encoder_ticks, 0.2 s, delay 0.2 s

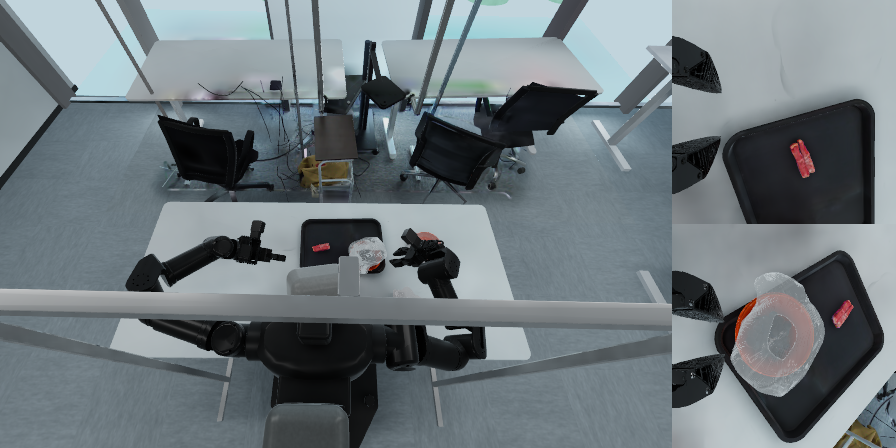R joints 0 -50 -8 -127 2 58 78, 407 -300 171, 28 49 -82, 86 -50 0, 33. L joints 80 106 67 -116 129 39 27, 408 205 139, 29 -39 -87, -24 -91 33, 44. Camera -140 -47 1351, 52 0 -85, 2 -100 1
2043,1474,1961,604,2075,2707,2939,33,2956,3249,2809,724,3516,2489,2350,44

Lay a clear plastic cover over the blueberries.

done
